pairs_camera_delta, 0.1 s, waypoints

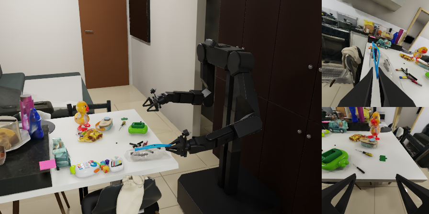R -101 4 2141, -87 46 -16, -34 -33 88, 99. L 34 209 1568, -97 9 -20, -22 -60 77, 12. Camera 820, 0 -94 -34

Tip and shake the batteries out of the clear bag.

L: position x=-2 y=+16 z=+4 rotation rx=+3.2 ry=-1.1 rz=+0.4 grip=-12
